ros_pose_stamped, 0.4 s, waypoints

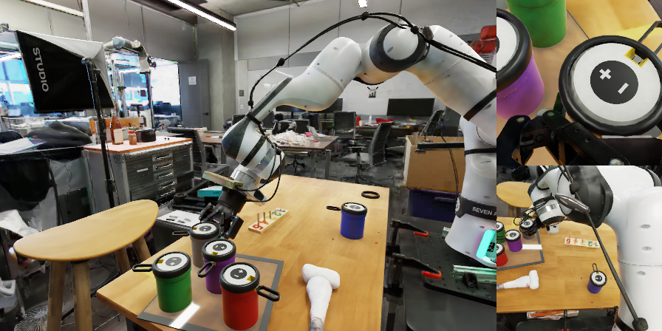R 657 333 59, 23 67 -71, 95 -31 1, 75. Camera 251 832 426, 46 -86 -23, -88 -48 -1
pose: {position: {x: 0.6568, y: 0.3332, z: 0.0595}, orientation: {x: -0.748, y: -0.543, z: -0.311, w: 0.221}}
gripper: {position: 0.0751}

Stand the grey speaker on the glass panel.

pose: {position: {x: 0.6551, y: 0.3318, z: 0.0600}, orientation: {x: -0.748, y: -0.542, z: -0.311, w: 0.222}}
gripper: {position: 0.0828}
